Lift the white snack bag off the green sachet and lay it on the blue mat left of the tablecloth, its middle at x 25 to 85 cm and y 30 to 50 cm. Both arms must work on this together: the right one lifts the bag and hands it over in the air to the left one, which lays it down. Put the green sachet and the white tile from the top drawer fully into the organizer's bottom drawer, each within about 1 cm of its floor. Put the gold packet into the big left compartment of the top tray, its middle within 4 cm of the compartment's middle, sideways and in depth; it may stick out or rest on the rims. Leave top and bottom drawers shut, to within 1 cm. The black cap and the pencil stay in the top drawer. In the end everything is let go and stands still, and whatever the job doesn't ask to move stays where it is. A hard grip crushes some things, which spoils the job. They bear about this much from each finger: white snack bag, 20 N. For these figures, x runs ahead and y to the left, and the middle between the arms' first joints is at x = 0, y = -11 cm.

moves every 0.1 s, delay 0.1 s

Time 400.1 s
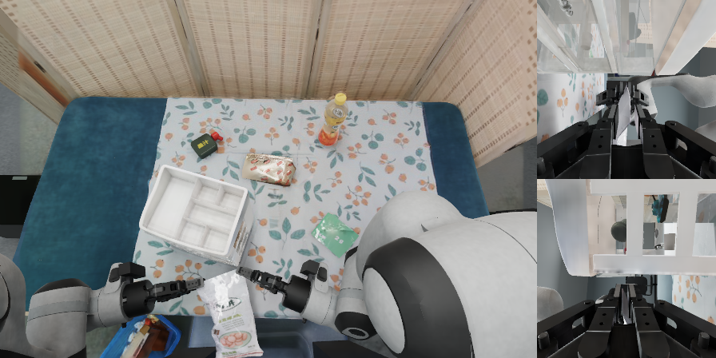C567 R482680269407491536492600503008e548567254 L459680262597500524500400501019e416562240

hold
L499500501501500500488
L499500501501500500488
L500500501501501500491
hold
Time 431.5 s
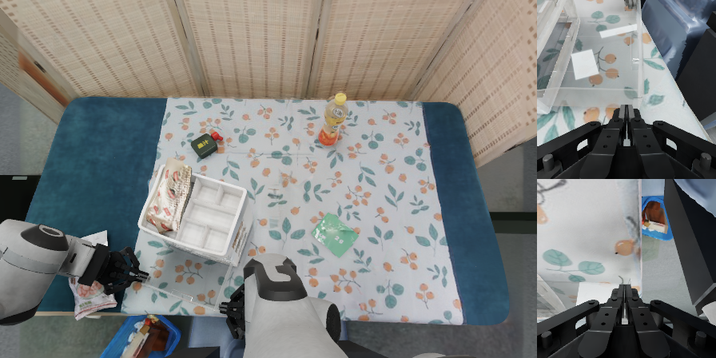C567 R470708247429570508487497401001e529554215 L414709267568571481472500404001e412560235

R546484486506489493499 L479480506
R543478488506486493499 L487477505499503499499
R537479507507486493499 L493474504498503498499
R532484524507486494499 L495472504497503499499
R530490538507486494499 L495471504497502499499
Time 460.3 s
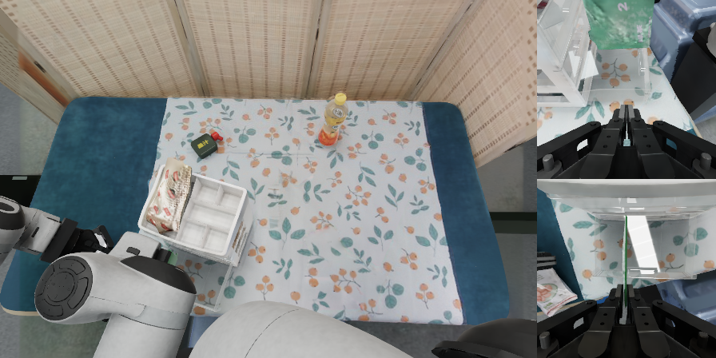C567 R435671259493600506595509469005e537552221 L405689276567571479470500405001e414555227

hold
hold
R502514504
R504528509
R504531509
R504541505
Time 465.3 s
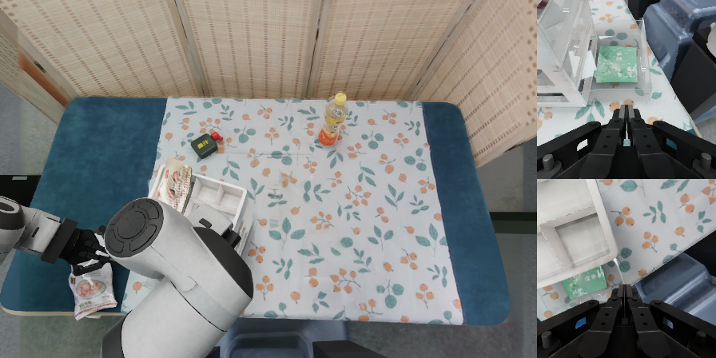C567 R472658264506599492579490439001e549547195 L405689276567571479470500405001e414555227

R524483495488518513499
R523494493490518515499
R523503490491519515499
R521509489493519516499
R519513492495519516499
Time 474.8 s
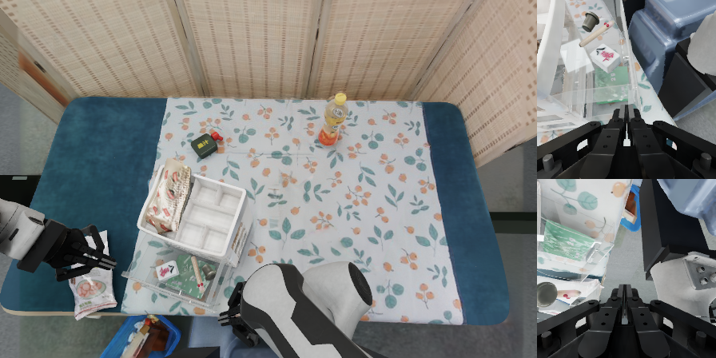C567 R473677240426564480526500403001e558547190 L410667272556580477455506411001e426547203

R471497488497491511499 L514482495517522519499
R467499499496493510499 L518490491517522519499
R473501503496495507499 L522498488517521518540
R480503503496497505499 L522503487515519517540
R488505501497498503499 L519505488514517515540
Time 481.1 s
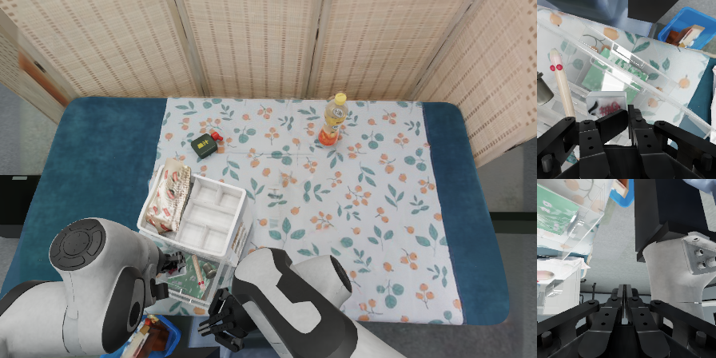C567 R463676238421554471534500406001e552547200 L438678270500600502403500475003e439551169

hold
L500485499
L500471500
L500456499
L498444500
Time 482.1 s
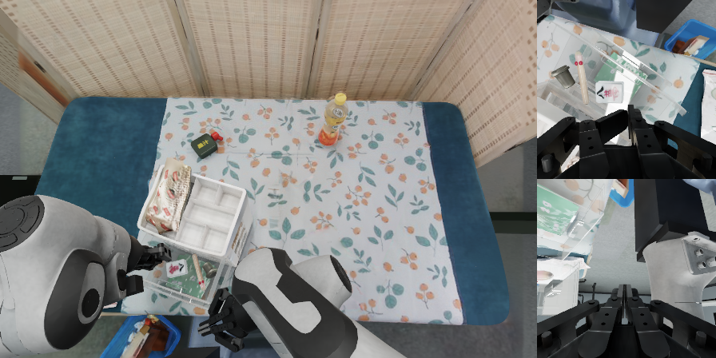C567 R463676238421554471534500406001e552547200 L435661270509600499404509472003e437555159

L491489495
L492489496
L492489496
L492489497
L494492498
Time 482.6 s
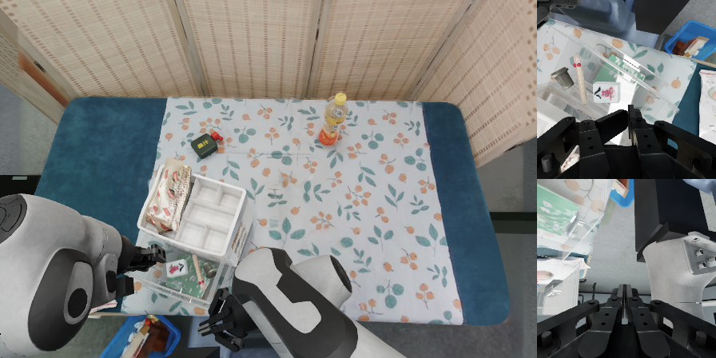C567 R463676238421554471534500406001e552547200 L433659269510599498404509474003e437556157

L497495498
L499498499
hold
L501502500
L501503500
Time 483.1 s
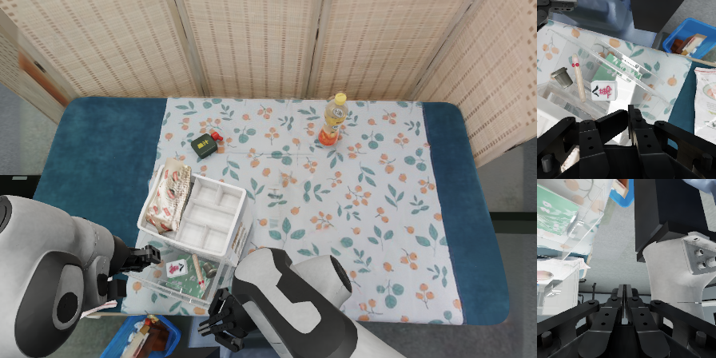C567 R463676238421554471534500406001e552547200 L432657269510600500404509475003e438557155

L501503500
L501503500
L501503500
L500503500
L500503500
L500502500
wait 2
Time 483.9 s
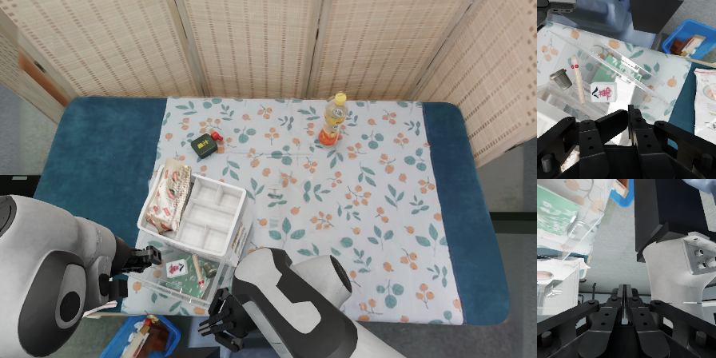C567 R463676238421554471534500406001e552547200 L432658268509600499404509475003e438557156

hold
hold
L512506501501503503540
L523511501502506505540
L524512502502506505540
L527514502502506505540
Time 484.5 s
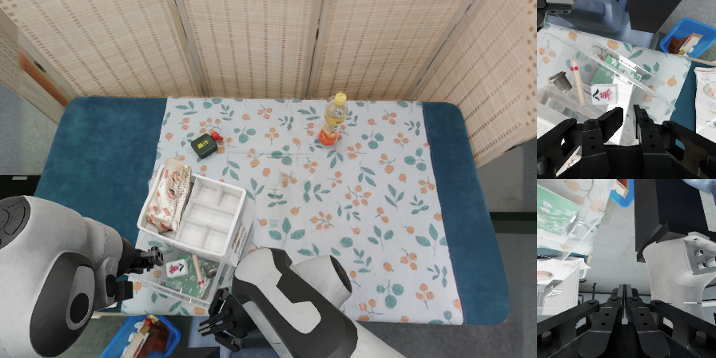C567 R463676238421554471534500406001e552547200 L434659268506600498402506479020e438557156

L526514502502505504537
L524514502502505503528
L522512502502504502519
L516512502502502501509
L512512502
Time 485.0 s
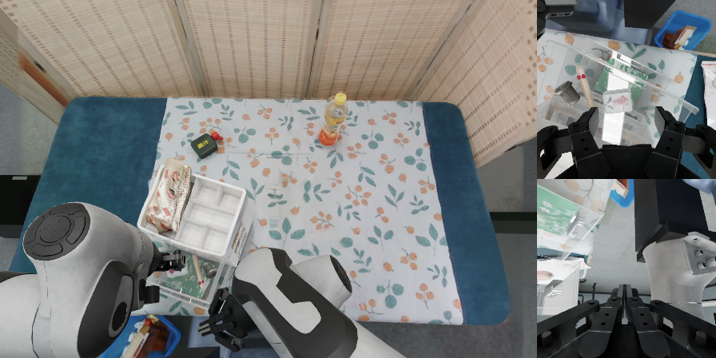C567 R463676238421554471534500406001e552547200 L441664268500600499401500486062e438556158

L509512502
L508512502
L508512502
L509511502
L509508502
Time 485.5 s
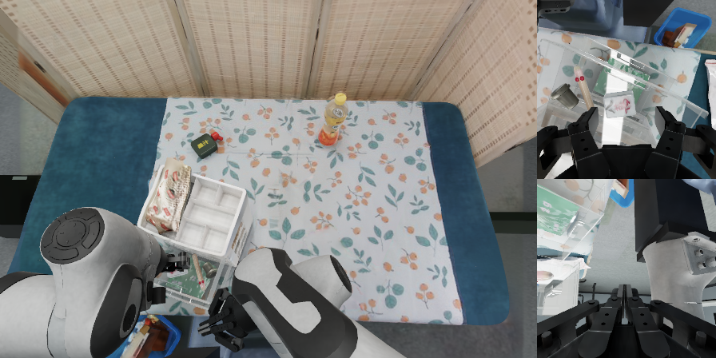C567 R463676238421554471534500406001e552547200 L442667268499600500401499487062e438554160

L509505502
L508503502
L508502502
L507501501
L506501501
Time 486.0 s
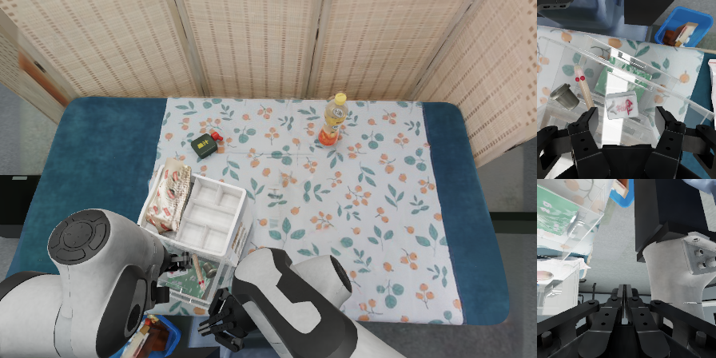C567 R463676238421554471534500406001e552547200 L443669269499600500401499487062e437554162

L503500500
hold
hold
hold
hold
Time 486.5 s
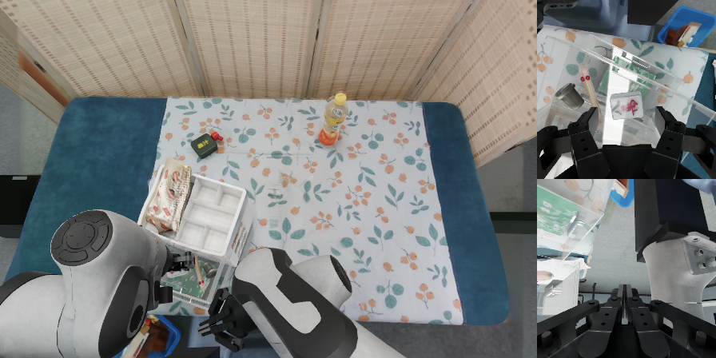C567 R463676238421554471534500406001e552547200 L444669269500600501401500486062e437554162

L499506500
L499511500
L499517500
L500519500
L501520500
L501520500
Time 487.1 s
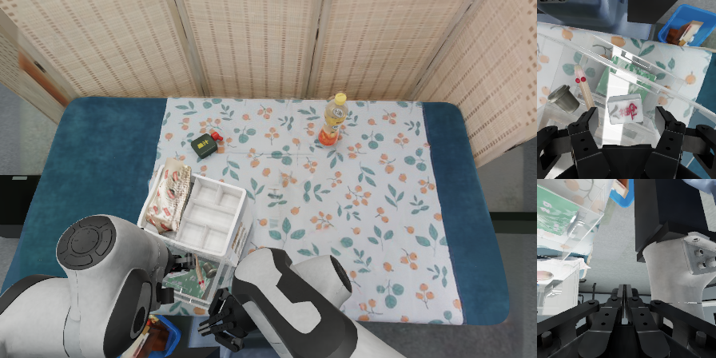C567 R463676238421554471534500406001e552547200 L444674269500600501401500486062e437552165

L502515501
L502509501
L502504501500501500460
L502501501500501500460
L502500501500501500460
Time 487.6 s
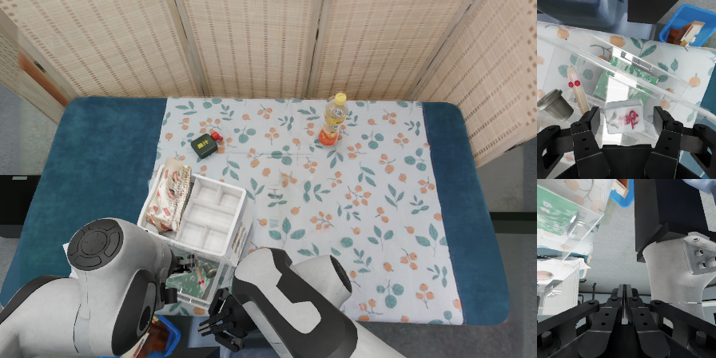C567 R463676238421554471534500406001e552547200 L444678269500600501401500486054e437551169

L501500501500501500460
L501500500500501500460
L501500500500501500460
L501500500500501500460
hold
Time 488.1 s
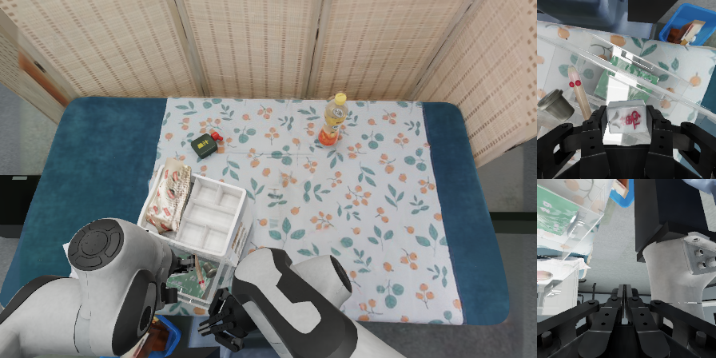C567 R463676238421554471534500406001e552547200 L444678269500600501401500486042e437551169

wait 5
L499485500
L499471500
L499456500
L498445499
L486444495498500495490
L473447490496500489490
L473462490496500490490
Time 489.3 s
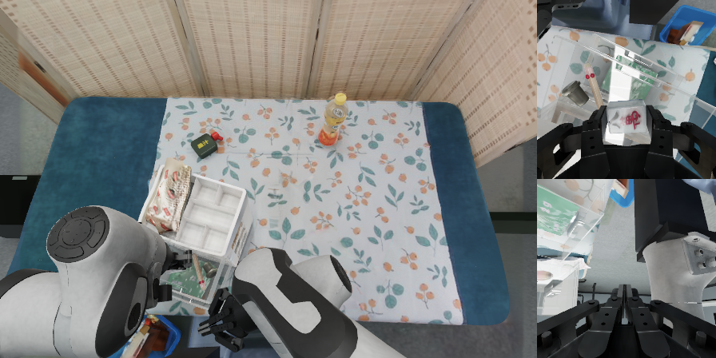C567 R463676238421554471534500406001e552547200 L444664269504600500401504487042e436554160

L478476491497499494490
L487487493498500498490
L492492494
L493493495
L493493495
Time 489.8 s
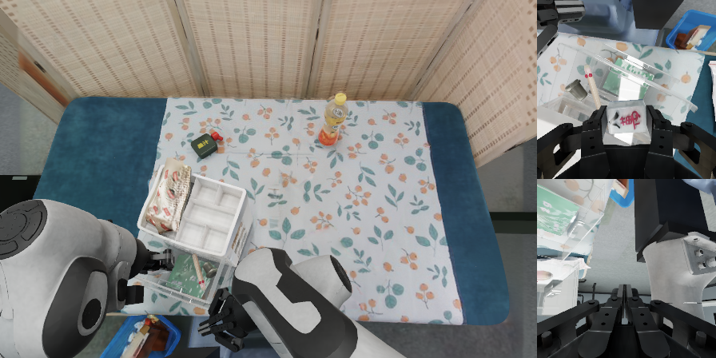C567 R463676238421554471534500406001e552547200 L440659268510599499401510487042e434557155

L493493496
L493494498
L494496499
L496499500
L498501500
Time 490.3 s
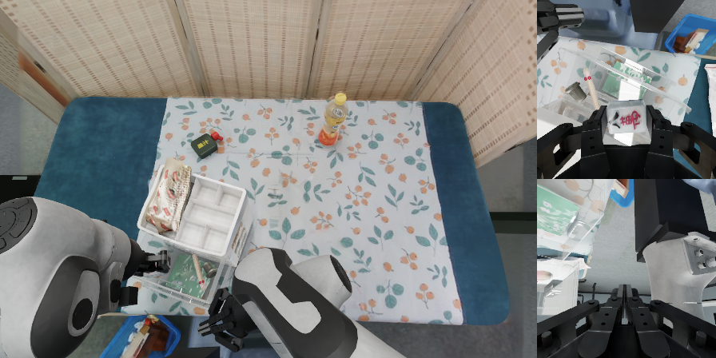C567 R463676238421554471534500406001e552547200 L439657267510599498401510487042e434557154

hold
hold
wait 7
R505500513501505496499 L498502501499497499490
R509500527502510492499 L496502502499495498490
R512498538503515489499 L494502503499493497490
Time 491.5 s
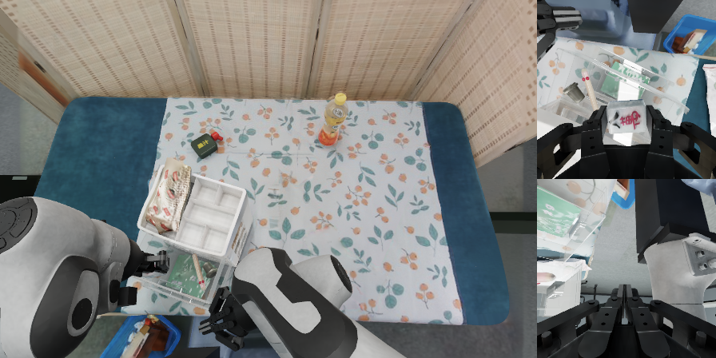C567 R464677239422556473532500405001e552547199 L438658267510599497401510487042e435557154

R513495542503518488499 L493502505499492496490
R513494542502519489499 L494502506499491495490
R513494542501520490499 L495501507499490495490
R512494542500522493499 L496501509500490495490
R511495542500523495499 L497500510500490495490
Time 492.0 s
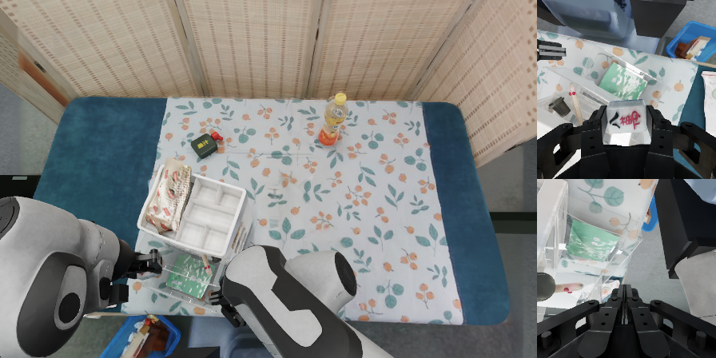C567 R469677254428569493510500401001e554547197 L434659266514599496403512480042e435556156

R510496539500524498499 L500507510501492496490
R508497537500524500499 L502513510501493496490
R505499529499522500499 L506527509501495497490
R503501523499520500499 L509540507501496497490
R501502518500517500499 L511547505501497498490
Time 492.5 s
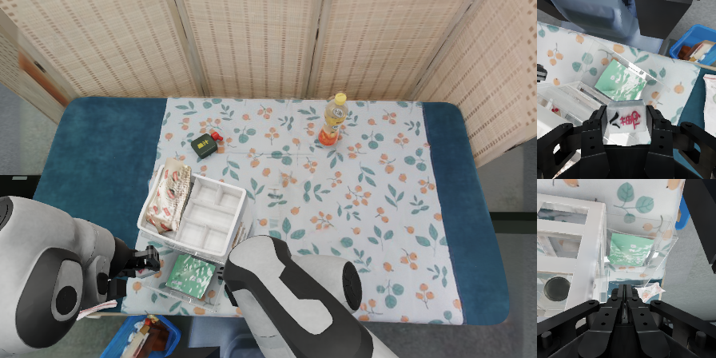C567 R472675268431571515478500402001e553547197 L433664268516599496405514474041e434554162

R501503515500511500499 L513551504501498498490
R501504513501506500499 L514552504501498498490
R502504514 L513550505502499498490
R501504511 L513550505
R501504509 L512551504
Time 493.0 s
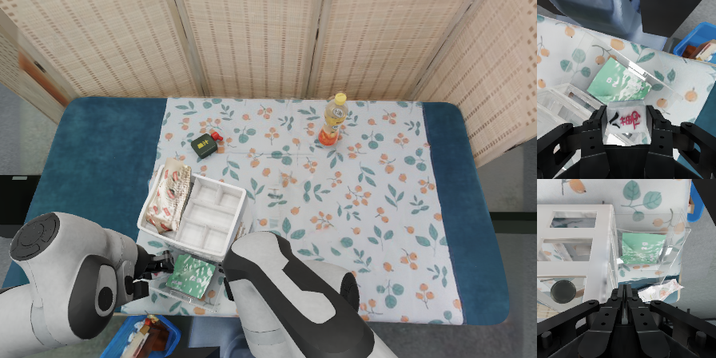C567 R472675271433571522469499405001e552547197 L436682268516599497405515473041e432549177

R500504507 L510544504
R497504492502492502499 L508542503
R493504478502484504499 L506541503
R494511465502479505499 L505537503
R499519455501478505499 L504534503
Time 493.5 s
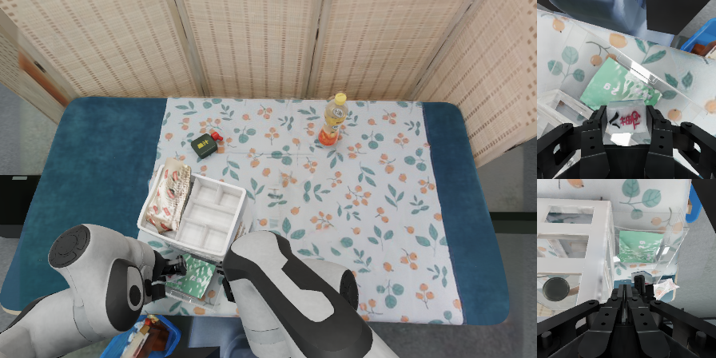C567 R471675268430570518475500403001e552547198 L438695268518598497405516473041e431547194

R504521455501480505499 L502528504
R506523454501480505499 L501522506
R506524453501480505499 L500517508
R505523456500481505499 L500513509
R503527456500481505499 L499509509
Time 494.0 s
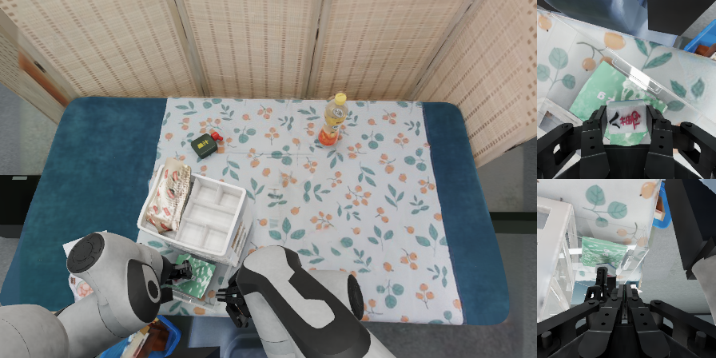C567 R471682253425566501498500400001e551547199 L439704266518598496405517473041e433547208

R501529456500481504499 L499505508
R499531457500482504499 L499503508
R493537462500485502499 L500501507502498500514
R487541467500488501499 L500501507502498500514
R481542473500491500499 L500501507502499500514
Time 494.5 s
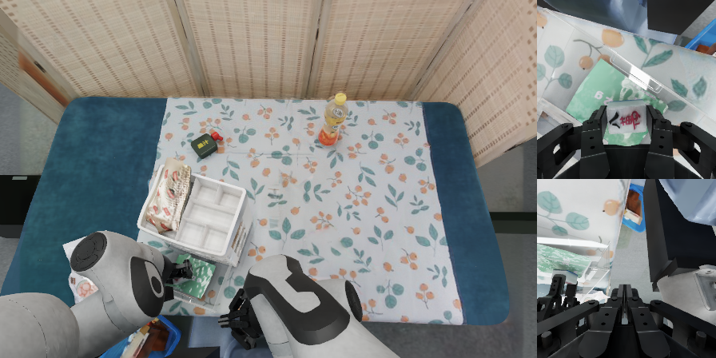C567 R472691240425565487517500401001e546548206 L439706267519598496405517473045e434548211

R473542486500495500499 L497486506501499501508
R468542498500497499499 L495472504
R474534503 L495471502
R483526504 L493460499
R492518503 L492456496
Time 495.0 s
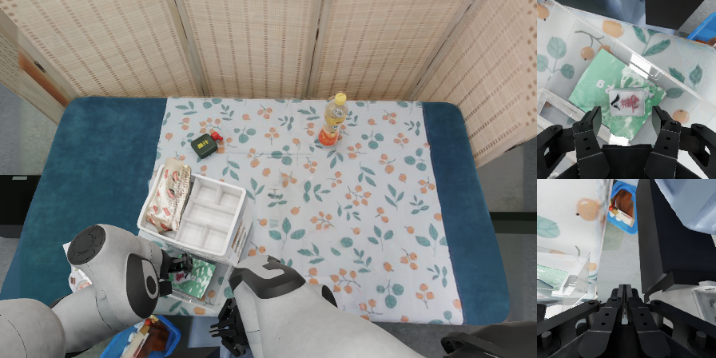C567 R464702235426564482522499402001e536552221 L438702271517599497405515474056e432547206

R497511501 L491459493
R499507501 L490462492
R500505501 L489467491
R500503501 L489473490
L489477491
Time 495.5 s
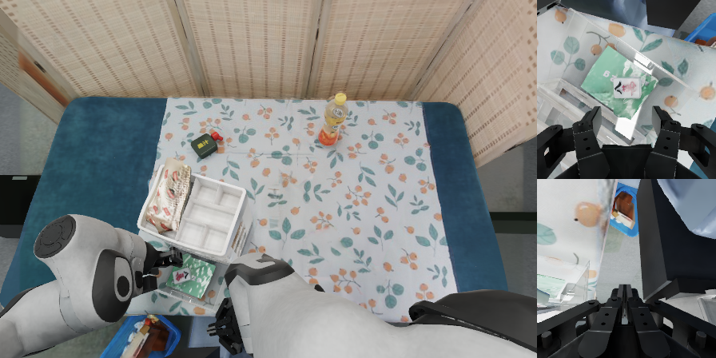C567 R462706235426565482523499403001e532555226 L435690272519598498405518473056e429547191

L490481491
L490484491
L491485492498499502500
L491486492498499502500
L491486493498498502500e509503478
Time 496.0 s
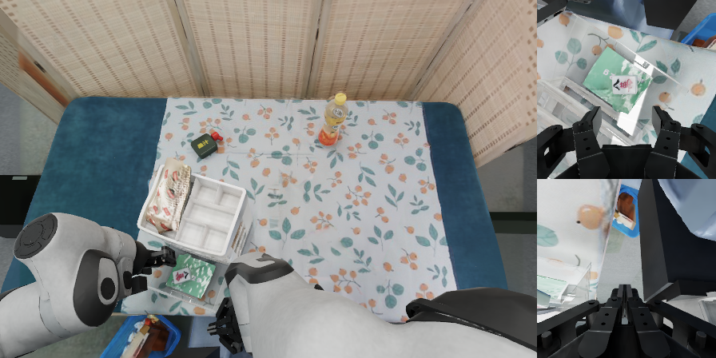C567 R463706236427566483523500403001e532555226 L433684272520598499405519474056e429547183

L490487493498498502500e510503480
L492489493498499503500
L494492493498499502500
L496494493
L496495492
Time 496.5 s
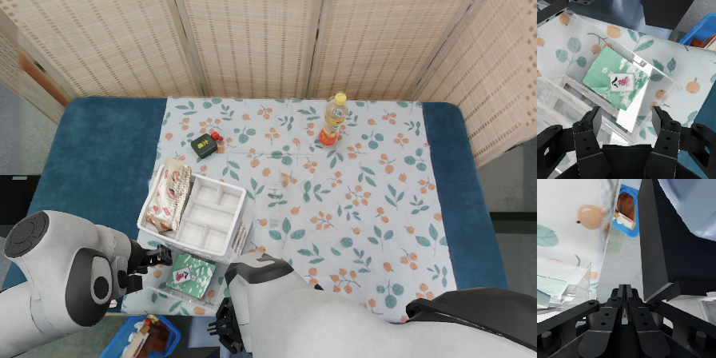C567 R463706236427566483523500403001e532555226 L431682272519598499406518473056e431548181

L496495492
L496495492
L496495494
L496496496
L498498497
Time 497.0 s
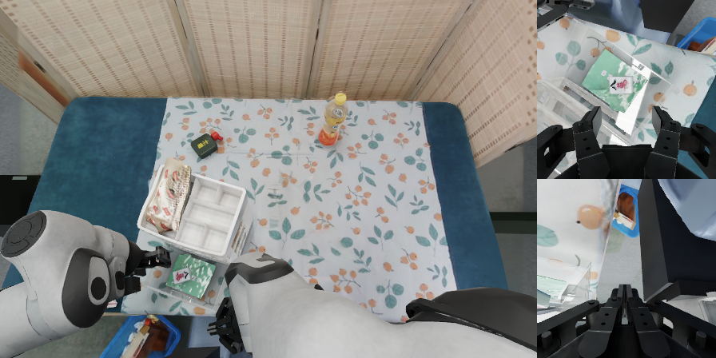C567 R463706236427566483523500403001e532555226 L431681270519598498406518473056e432548179

hold
L500502499
L500502499
L501503499
L501503499
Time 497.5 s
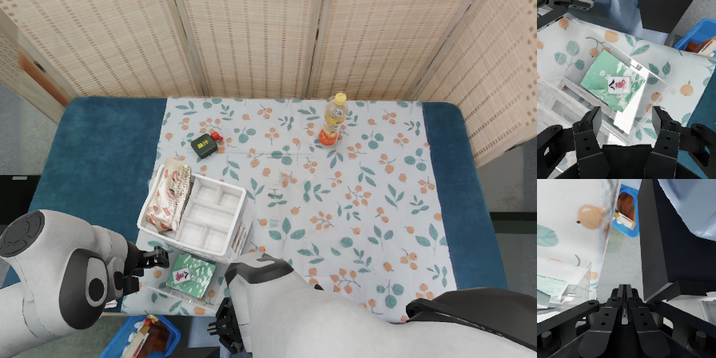C567 R463706236427566483523500403001e532555226 L430681270518598497406517472056e432548178

L501502499
L500502500
hold
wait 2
R505500513500503499499 L487498502500497497529
R510501527501505498499 L474495503499494495529
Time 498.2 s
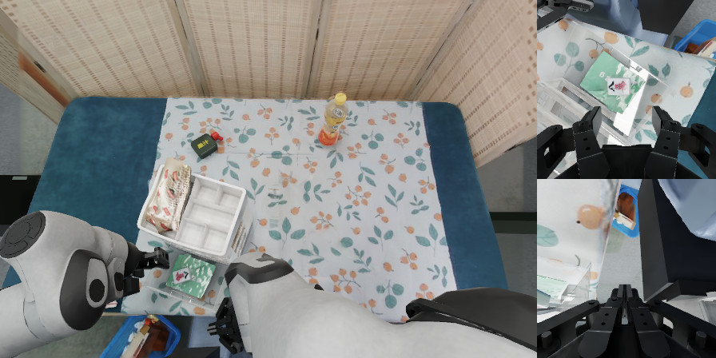C567 R463706236427566483523500403001e532555226 L430681270518598497406517472057e432548178

R514501540501508496499 L461492504498492492526
R517500548501511494499 L454489505497492490516
R517499551500514494499 L451487507496492489507
R517498552500515495499 L451487508496493489500
R516498551499517497499 L452488509495493489500
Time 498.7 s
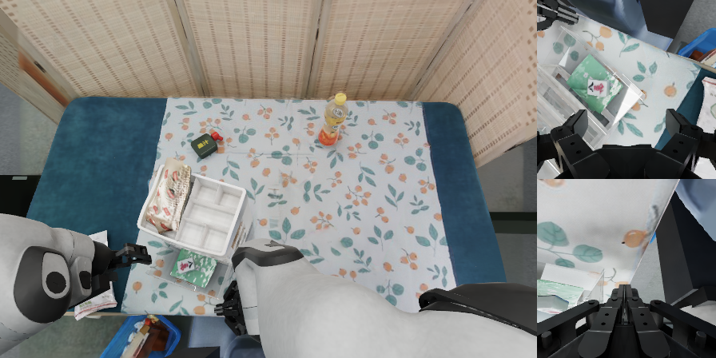C567 R467707250429570493510500400001e534555228 L416678270528596499412525459084e430548180

R515498550499519498499 L453489509495493488500
R514498548500522499499 L453489509496493488500
R512499545500524499499 L453489510496493487500
R509500537500524499499 L467492509498495490500
R507501531500524499499 L480495509499498493500
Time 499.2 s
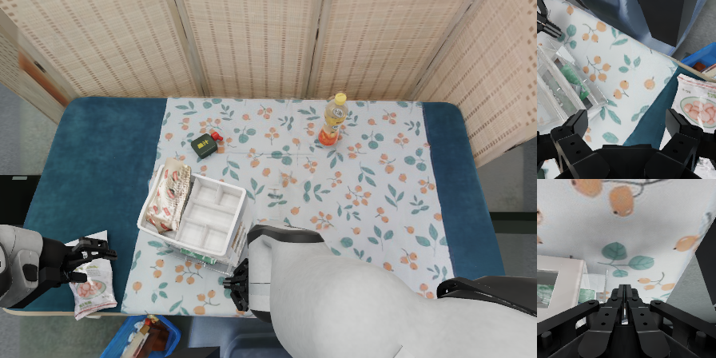C567 R471706264430571510486500401001e535555229 L401674270538593497420531449084e427547186

R506501524501516499499 L492498508500500495500
R505502520501509499499 L499498507500501495500
R504503515501504499499 L500497506501501495500
R504503512 L500496506502501496500e494500504
R506504496501498499499 L499497505502501497500e494501502
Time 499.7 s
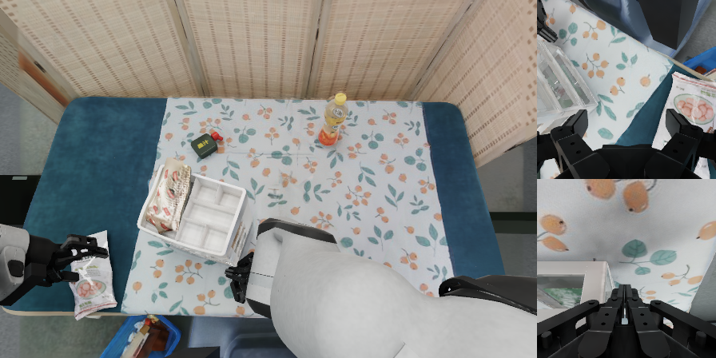C567 R472705271432570521469499405001e535555230 L398674271541591497422533448084e425547191

R508504481501495499499 L499498503
R521499475501490499499 L501499502
R533493472500487500499
R541484475501485501499
R535482484501490502499
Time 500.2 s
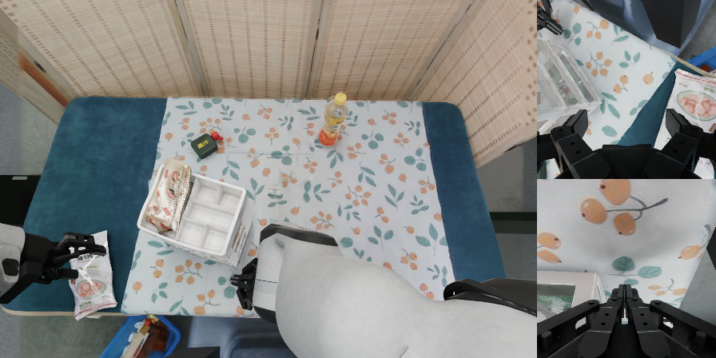C567 R477707265433572515479500402001e537554228 L397673272543590498422536449084e424547191

R538477490501490503540
R540475492500489503540
R543475494499488503540
R537478495499491502540
R533480496499493502540
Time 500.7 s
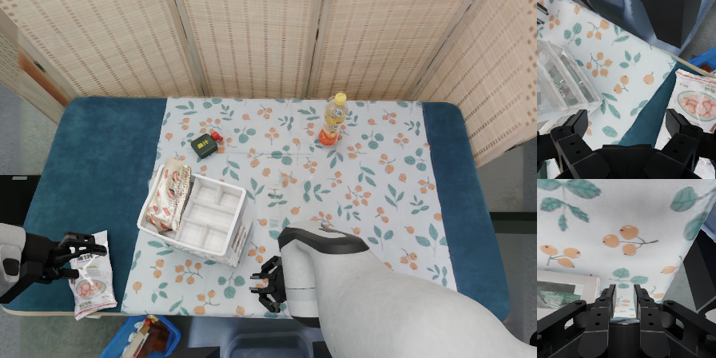C567 R490701263431572505494501400025e545550221 L397673272543590498422536449084e424547191

R527483496499493502540 Le495501496
R524484496499493502540 Le494501495
R521486497499494502539
R519488497499495502531 L498499499
R516490496498496502522 L498498499
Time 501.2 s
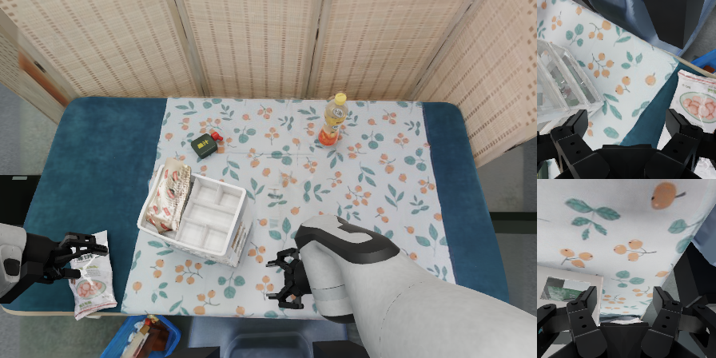C567 R500697265431572499503502400071e551548215 L398674272544590498422537449084e423547191

R514491495498497502514 L498498500
R513492495498497502506 L499498500
R512492495498497502500
R513492496498497502500
R510493496
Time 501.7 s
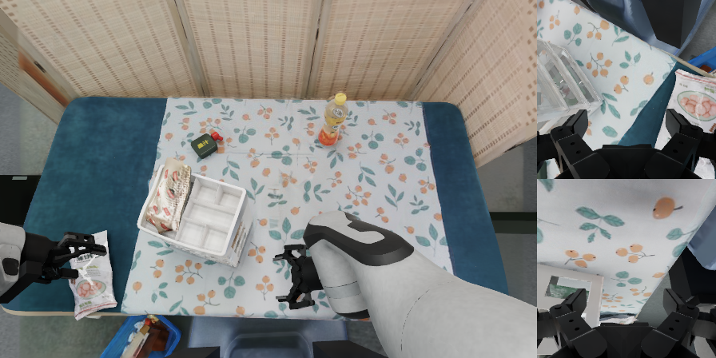C567 R503695265430572496507501400085e552548214 L397673272543590498422535449084e423547190

R508494495 L500502499
R505495494 L501502499
R504496494 L501502499
R504496493 L501502499
R504496494 L501502499
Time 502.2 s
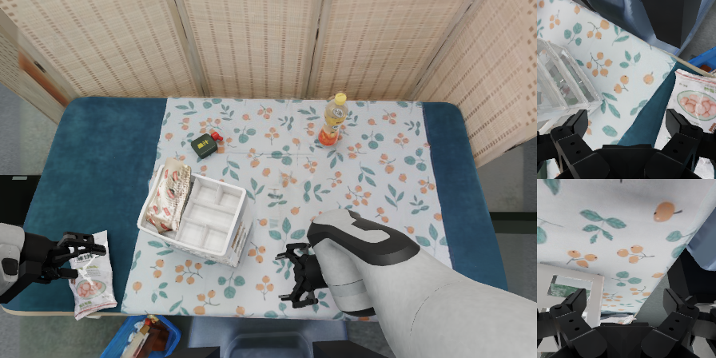C567 R504695266430571495508501400085e553548213 L397673272543590498422535448084e423547190

R504496495 L501502499
R503497497
R501498498
hold
hold
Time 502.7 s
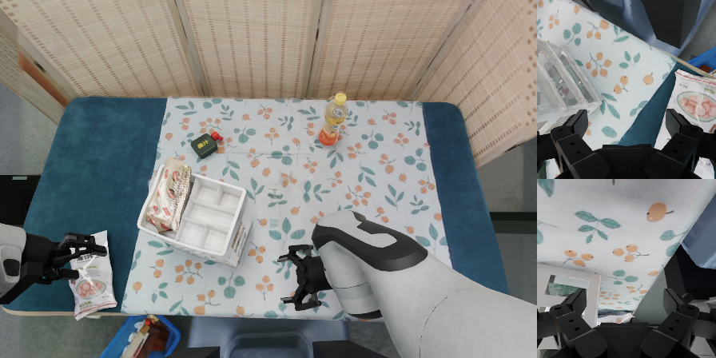C567 R506693264429570494508500400085e554547212 L397673272542591498422535448084e423547190

hold
hold
hold
hold
hold
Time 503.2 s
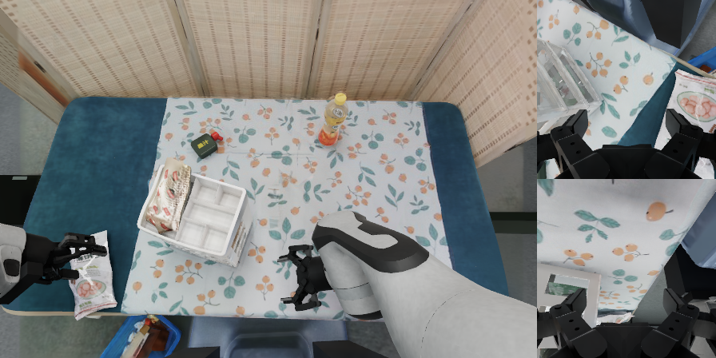C567 R505693264429570494508500400085e554547211 L397673272542591498422535448084e423547190

hold
hold
hold
hold
hold
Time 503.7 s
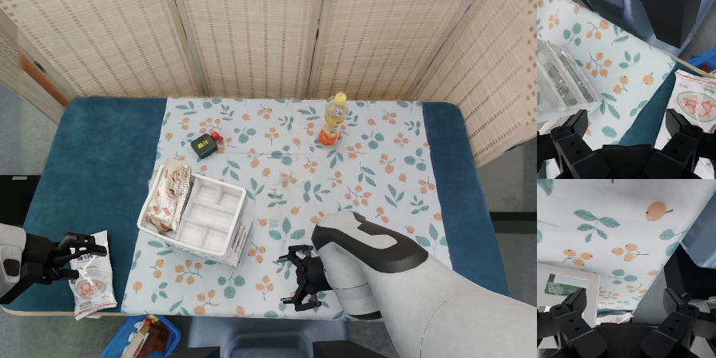C567 R505693264429570494509500400085e554547211 L397673272542591498422535448084e423547190

hold
hold
hold
hold
hold
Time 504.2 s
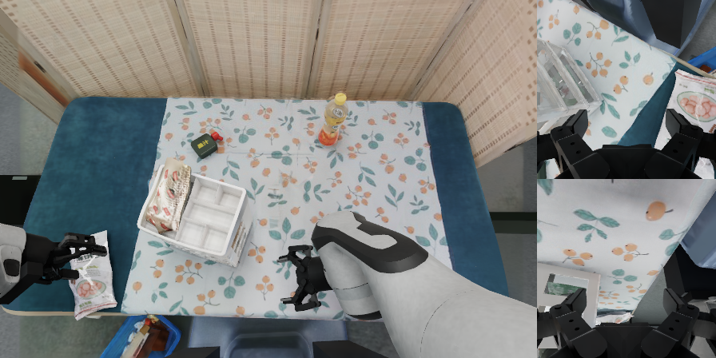C567 R505693264429570494509500400085e554547211 L397673272542591498422535448084e423547190

done
